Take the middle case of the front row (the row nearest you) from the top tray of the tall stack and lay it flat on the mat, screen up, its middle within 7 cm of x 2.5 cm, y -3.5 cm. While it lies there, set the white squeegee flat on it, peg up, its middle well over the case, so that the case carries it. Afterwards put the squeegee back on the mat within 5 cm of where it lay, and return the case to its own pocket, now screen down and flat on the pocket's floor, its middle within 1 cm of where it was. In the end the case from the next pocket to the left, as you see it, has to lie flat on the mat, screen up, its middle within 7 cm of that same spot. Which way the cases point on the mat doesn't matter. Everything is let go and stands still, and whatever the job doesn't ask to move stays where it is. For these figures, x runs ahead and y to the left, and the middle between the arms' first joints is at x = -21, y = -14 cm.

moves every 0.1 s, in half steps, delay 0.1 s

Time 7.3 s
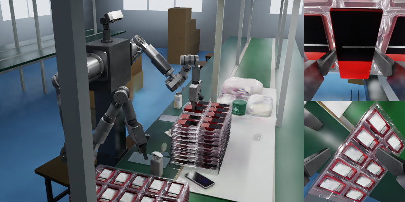C520 R490689569528595490531481407080e427680559 L564684703500600501466501406058e550650767

L478494499e504496505
L478496499498508501490e505494509
L477498502500514500490
L473500501500516500490
L470500500500516500490
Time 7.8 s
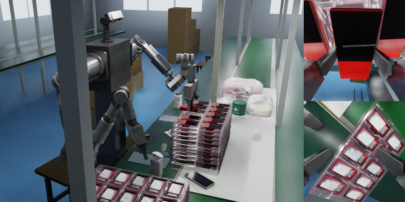C520 R490689569528595490531481407080e427680559 L557682702500600500459500409058e550650766

L475502501500514500490
L475498501498514501490
L473492501500514500490
L472490500500516500490
L473490497498516501490
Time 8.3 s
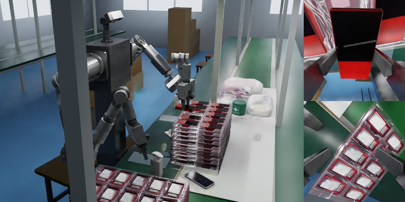C520 R490689569528595490531481407080e427680559 L550681703500600501447500415058e549651766

L477492500500514500490
L462482501500524500490
L447470500498532501490e509480490
L444464499497536499490e512472487
L448464502499536498490
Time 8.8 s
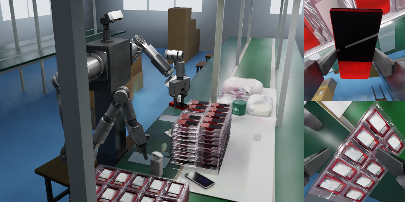C520 R490689569528595490531481407080e427680559 L539677703499600501429500429058e549648764

L445464501500536500490
L444464497499536498490
L441462496497528499490e513456478
L437460497498522501490e516446479
L458468502499512498490
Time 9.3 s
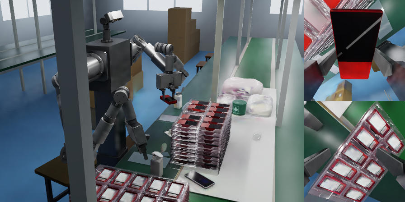C520 R490689569528595490531481407080e427680559 L523667704499600501411499454058e550641757

L468476499
L480488499
L495496498e506486500
Le508488504
hold
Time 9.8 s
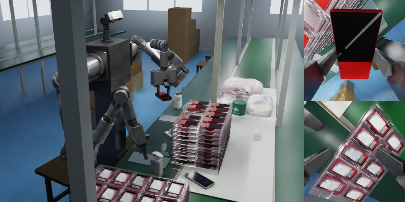C520 R490689569528595490531481407080e427680559 L517663703499600500409499458058e551636754

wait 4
L499504498e497504499
L499514492498502501490e494518500
L498530484497504503490e486536503
L499546479496504506490e477554506
L497560475494506506490e467572508
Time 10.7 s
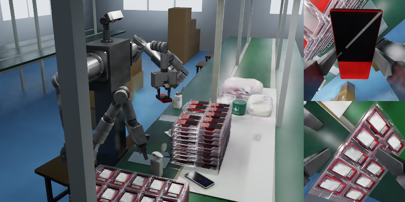C520 R490689569528595490531481407080e427680559 L518667701499600498408498460058e549641754

L493572475494506506490e457582511
L491584476494506506490e448590515
L488594479494508506490e436598517
L482602485496508506490e427600520
L478606491497508503490e416596522
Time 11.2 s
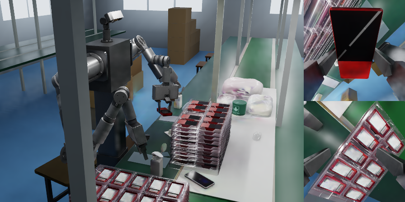C520 R490689569528595490531481407080e427680559 L518687694495599491406493467058e536663758

L475608501501510502490e409592525
L469610509503510501490e401586527
L466604517502512499490e398578531
L458598526504512499490e396568531
L456592531508512497490e398558531
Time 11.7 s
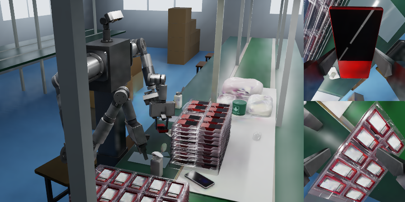C520 R490689569528595490531481407080e427680559 L513714695497600491403495477058e513685765

L452584532508512499490e401546527
L455572534508512499490e410538527
L459558534508512497490e422528524
L463544528508508497490e437520519
L470532522506506500490e452512513
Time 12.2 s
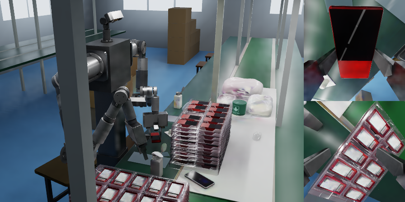C520 R490689569528595490531481407080e427680559 L504733703500600498401500489058e491695772

L481518511e471506508
L493508505e489502504
hold
hold
hold
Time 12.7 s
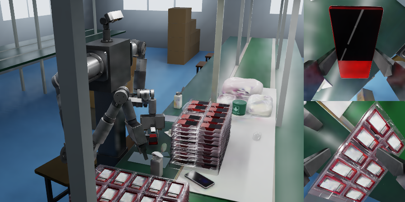C520 R490689569528595490531481407080e427680559 L500736705500600500400500492058e485697773

hold
L499512498
L500524500501500502490
L499520503
L501520502e469504496
L500526500e463504498
L492530503
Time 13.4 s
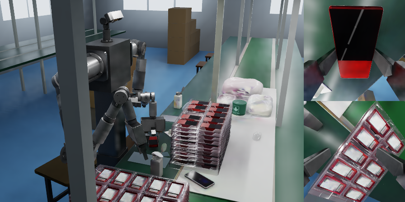C520 R490689569528595490531481407080e427680559 L501742705500600500400500492058e482697774

L496520501
L499514503
L500510500501498502518e481500494
L501506502501498502518e478500491
L496504499501500502512
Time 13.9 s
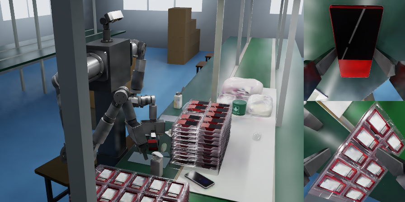C520 R490689569528595490531481407080e427680559 L501746705499600501400499491070e479698775

hold
L500488500
L500474500
L501478497
L501482497
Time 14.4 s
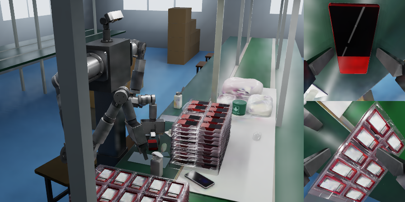C520 R490689569528595490531481407080e427680559 L500744706498600502400498491076e477698774

L506478506500494500483
L512472515500488500483e488498491
L522472524500484500484e490500497
L524472532500480500488
L522478526500484500500
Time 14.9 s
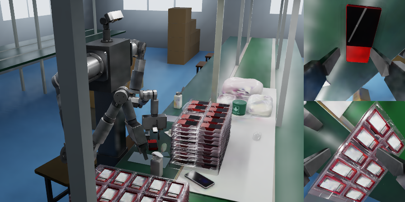C520 R490689569528595490531481407080e427680559 L504737710498600502401499483052e477697772

L515486518501490502500
L508492510
L503498501
hold
hold
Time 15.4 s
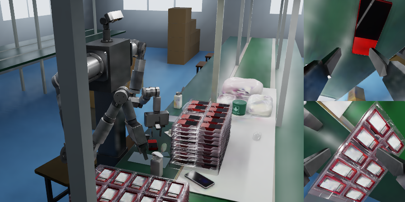C520 R490689569528595490531481407080e427680559 L506735713498600502403498476049e477697773

L512504515502492499500e506502511
L542514557505468502500e524504536
L578520603508444505500e542506563
L607514636510428503500e554502583
L613500640508426499500e557498586
L598490622506436498500e548494574
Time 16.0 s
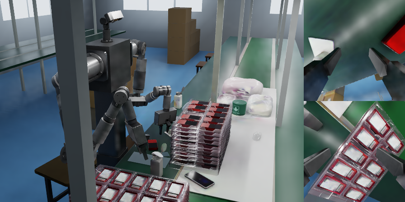C520 R490689569528595490531481407080e427680559 L522737734492600504423497436049e484698784

L566490582505458496500e530494548
L530494536503484497500e512496521
L507498508
hold
hold
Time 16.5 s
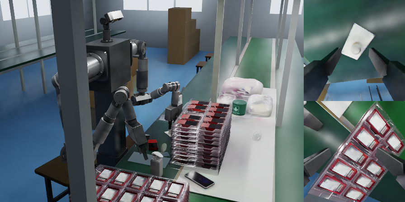C520 R490689569528595490531481407080e427680559 L534736749493600506442500418049e491697794

hold
L494510502501500502500
L487520505504500505500
L488522507504500505500
L492524503
L497528503
L497528503
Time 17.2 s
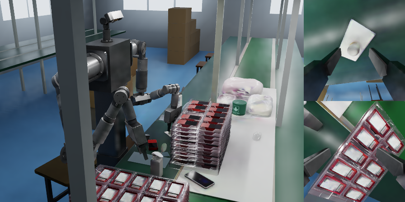C520 R490689569528595490531481407080e427680559 L532740748491599506442499418049e489697795

L497520503
L499516503500500500486
L501516502500500500486
L498510501501500502460
L498504501501500502463
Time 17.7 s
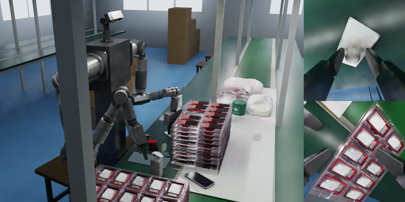C520 R490689569528595490531481407080e427680559 L532745748490599506442499418031e487698796

L500500500500500500475
L501500502500500500475e493502492
L500488500500500500475e495502487
L499476498
L501478497
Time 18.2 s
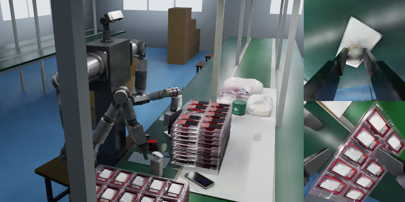C520 R490689569528595490531481407080e427680559 L531744750489599507442500419025e487698795

L501482497
L494478489
L488472479
L479468465
L473466455
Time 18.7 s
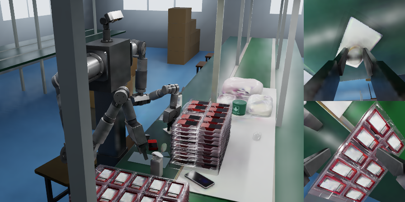C520 R490689569528595490531481407080e427680559 L529738748489599508442500418025e488698791

L477474460
L483482470
L493492486
L498498494
hold
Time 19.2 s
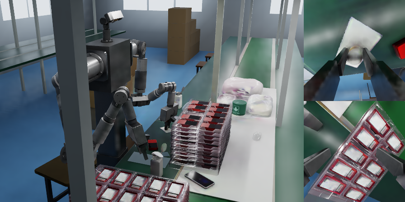C520 R490689569528595490531481407080e427680559 L525733740489599507442500418025e486697782

hold
L470512458501500502490e481500471
L400526360501500504490e437494404
L350514288501502502490e406480353
L372492319497504499490e420472374
L439488414e462484442
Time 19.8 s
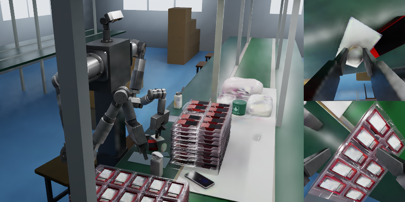C520 R490689569528595490531481407080e427680559 L506736711490599508442501418025e476696766

L484496480
hold
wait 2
L500508500
L500516500
L499518503e525508523
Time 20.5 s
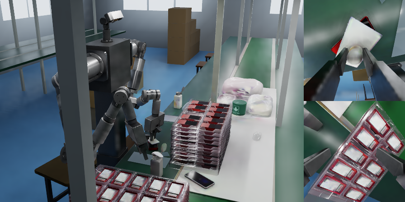C520 R490689569528595490531481407080e427680559 L501735704490599506441499419025e472694760

L499516503e533508526
L506514504
L503512503
L500508500500500500525
L500506500500500500525e524502515
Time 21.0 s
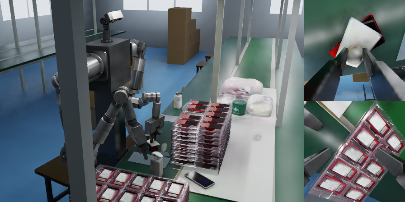C520 R490689569528595490531481407080e427680559 L501739704490599506442500418029e476695764

L500504500500500500516e524502513
L506502504
L501490502
L500478500
L501474497
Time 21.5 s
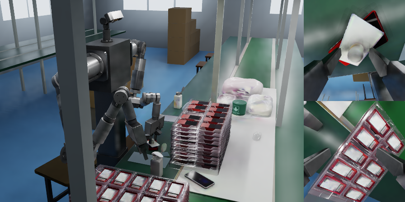C520 R490689569528595490531481407080e427680559 L500739706490599508442500418049e479695765

L501474497e522496496
L501484497e520498501
L504496501
hold
hold
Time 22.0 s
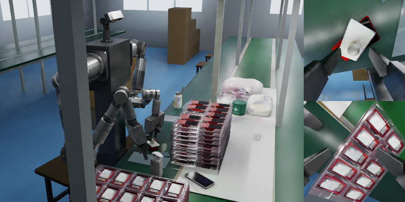C520 R490689569528595490531481407080e427680559 L500734704490599507442500419049e481695764

L501512502
L501524502
L499528504
L499522504500500500486
L499518503500500500486e511502513
L498510501500500500460e514500510
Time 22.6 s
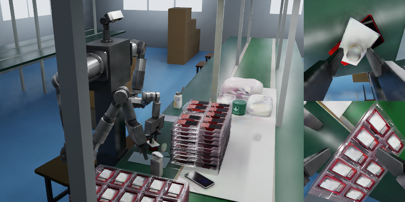C520 R490689569528595490531481407080e427680559 L500739704490599506442499418039e481695766

L501504504502500499463
L500500500500500500474
L500500500500500500475
L500494500500500500475
L500488500
L509476512
L518468525
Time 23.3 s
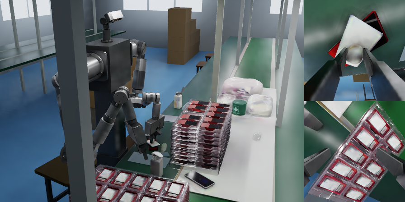C520 R490689569528595490531481407080e427680559 L501739706490599507442500418025e483696768

L531462540
L540458551
L533468543e536498523
L524478530e533498520
L522492526
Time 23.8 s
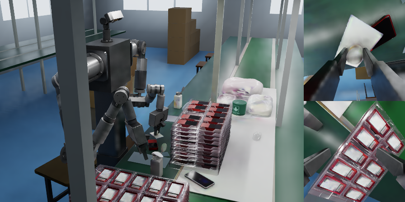C520 R490689569528595490531481407080e427680559 L507730716490599507442499419025e488696772

L519504523
L517508524
L513506519
L511506519
L514508520e518500525
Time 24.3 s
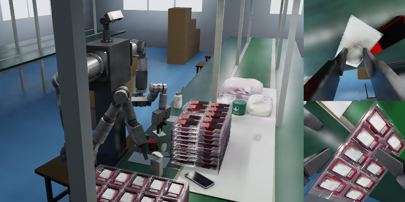C520 R490689569528595490531481407080e427680559 L512730721490599507442500418025e491696777

L517508524e519500529
L518508525
L515508524
L517508524
L516508522
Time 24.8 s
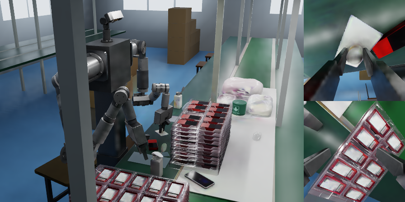C520 R490689569528595490531481407080e427680559 L516732727490599507442500418025e494696783

L515508522
L515506524
L515508524
L515508524
L515508524
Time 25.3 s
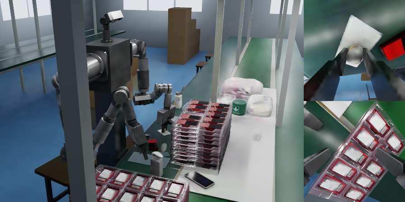C520 R490689569528595490531481407080e427680559 L520734733490599507442500418025e496696789

L517508524
L517508524
L511506519
L512506521
L515508522
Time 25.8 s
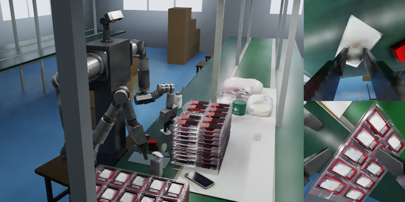C520 R490689569528595490531481407080e427680559 L524736738490599507442500418025e497696794

L517508524
L515508524
L515508524
L515508524
L515508524
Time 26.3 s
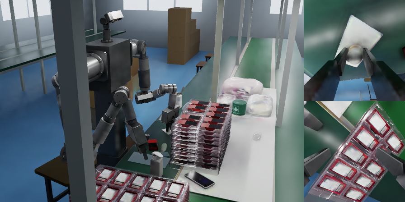C520 R490689569528595490531481407080e427680559 L528738744490599507442500418025e498695800

L511504517
L507512512
L509522512
L507524514
L507520512
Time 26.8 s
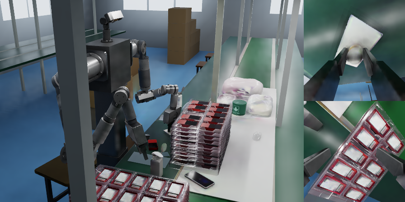C520 R490689569528595490531481407080e427680559 L531741747491599506442499418025e498694804

L503514508
L499512504
L499510503501500502524
L500506500501500502524
L500502500500500500515
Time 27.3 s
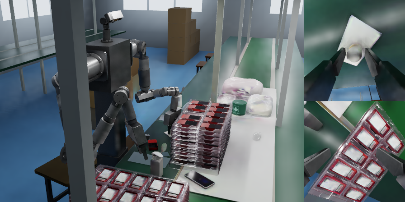C520 R490689569528595490531481407080e427680559 L531744749490599506442499418041e498694806

hold
L500484500500500500515
L500468500500500500515
L502464495494500502520
L503466490488500502516
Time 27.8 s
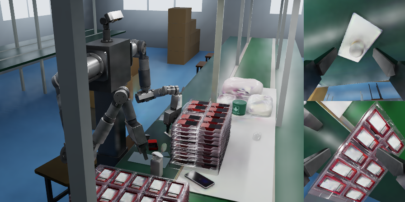C520 R490689569528595490531481407080e427680559 L531741750489599507442499419069e498694806

L504470488479500506500
L504474488470500511500
L507476489468498512500e477502513
L506478487468498512500e476504509
L505478483468494512500
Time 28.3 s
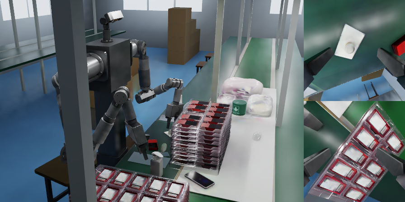C520 R490689569528595490531481407080e427680559 L532733746481597483443475422079e497694809

L504480488470492511500
L504480488470488511500
L507482489473482512500
L504482488473482514500
L504482488471482515500e464508483
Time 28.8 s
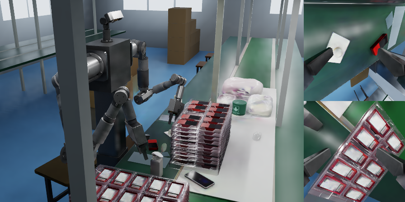C520 R490689569528595490531481407080e427680559 L533727741474585453455447428079e490695811

L507482489473482514500e465508479
L505480485473482514500
L503482486474484516500
L504484488475484518500
L504492494486490509500
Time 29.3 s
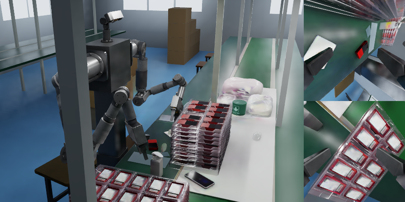C520 R490689569528595490531481407080e427680559 L535721737472565429474424440079e483696808

hold
hold
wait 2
R513506536505486502500e513504512
R542518632517446505500e549512546
R559518743527404505500e587516586
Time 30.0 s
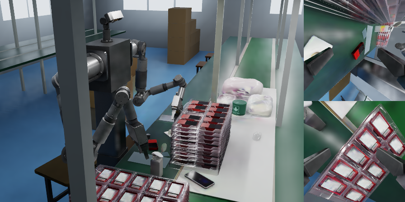C520 R492690576528596496541484410080e431680563 L535721737473562426479421442079e482696807

R544504812533380503500e612510615
R507482817532376501500e611498623
R475472765526394501500e594488611
R470474669515432499500e560488576
R485488565504474499500e525494533
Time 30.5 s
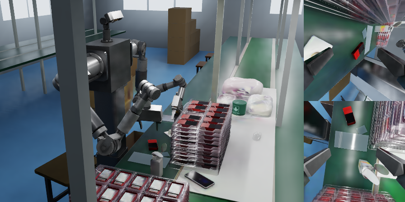C520 R495688647506591541599501484080e453682587 L535721737473562426479421442079e482697807

R497496514
hold
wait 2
R505508513501498502500e500502506
R517532551500496506500e505504530
R524564595495494510500e510506558
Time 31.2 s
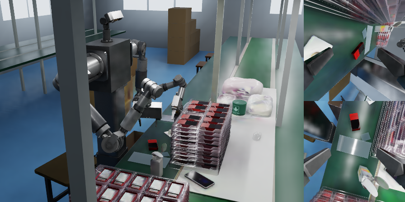C520 R496689654502591542600502491080e456681593 L535721737473562426479421442079e482697807

R523596628489490510500e514506580
R515622641481486507500e513502595
R505640637474484503500e509498601
R500638621471482496500e508494599
R494622596472480493500e504490588
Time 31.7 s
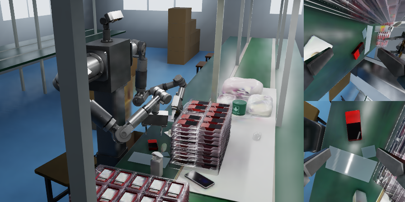C520 R502719685495596526600505499080e459681612 L535721737473562426479421442079e482697807

R495594563476482492500e502490570
R496556536485488493500e501494542
R495518517494494496500e501496519
R498502505
hold
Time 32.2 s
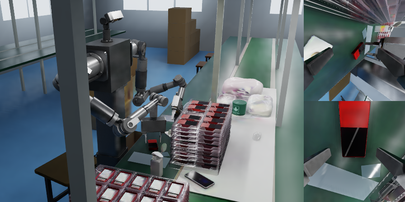C520 R502736697499599511600500510080e459680625 L535721737473562426479421442079e482697807

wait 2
R500512500500502500500
R500524500500504500500
R498524501
R498524501
R500526500e481510511
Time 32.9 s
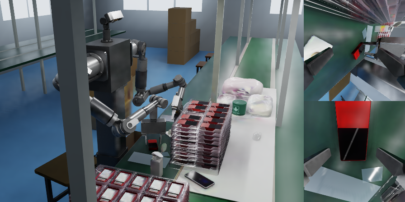C520 R502740698500599511600499508080e458681626 L535721737473562426479421442079e482697807

R497528499e480512514
R494520502
R498514501501500502491
R498514501501500502491 Le499502485
R498510501498500501460 Le498502484
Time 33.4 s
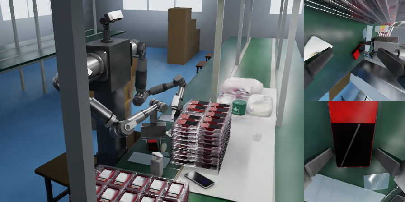C520 R502746697499599511600500508074e455683627 L535721737473562426478421442079e481697807

R500504500498500501460
R500500500500500500460e490504508
R504498499499500498460e490504508
R499486503500502500460 L497492497497500503500
R498474501 L497484492496498506500
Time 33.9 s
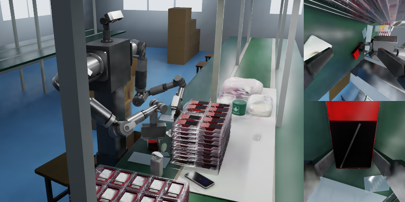C520 R502746697499599510600500508059e454683628 L534721737473561426479421443079e481697805

R503454501504500499490 L498472488493498511500
R505442502505498496490 L495462485490498514500
R511432502515494488490 L496454484489496517500
R517424505525490480490 L496450482487494517500
R520426501528488477490 L498452482487494517500e507500466
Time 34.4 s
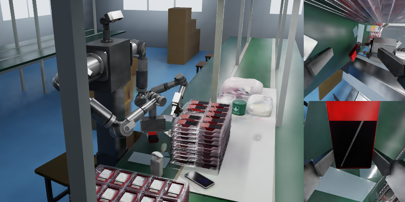C520 R502732699504598518599494512059e455683625 L533711733467551420491415449079e484697802

R523432498528490477490 L495452481487496517500e506500464
R527432499528490477490 L496450478485494518500
R529434498526490478490e498504441 L497452480487494517500
R532434499526490478490e498502443 L496452482487496517500
R533434498526488478490 L496452482487496517500
